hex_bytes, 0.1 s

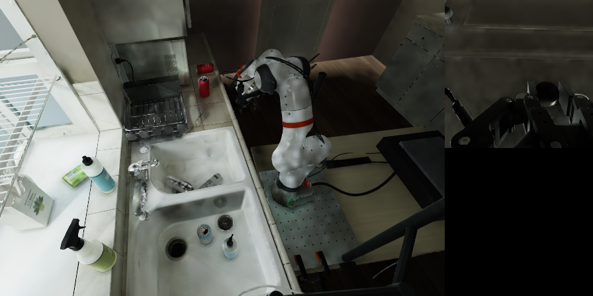R 56 1028 1088, -55 83 -12, 22 1 -98, 30. Camera 900, 0 78 62, 100 0 0

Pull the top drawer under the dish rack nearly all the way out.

8D980377980183B7FFFFD
